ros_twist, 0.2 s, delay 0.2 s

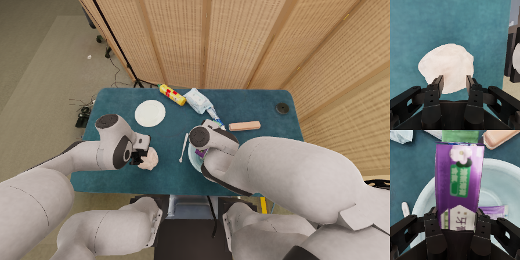R 377 -60 100, 27 -14 -95, -46 -89 0, 50. L 266 276 121, -16 -1 -99, -99 0 16, 38. Camera 142 -12 846, 37 3 -93, 5 -100 -1

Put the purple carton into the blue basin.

right_twist: {linear: {x: 0.001, y: 0.001, z: 0.002}, angular: {x: 0.00, y: 0.00, z: 0.00}}
right_gripper: {position: 0.050}
left_twist: {linear: {x: 0.005, y: 0.002, z: 0.002}, angular: {x: 0.00, y: 0.00, z: 0.00}}
left_gripper: {position: 0.038}
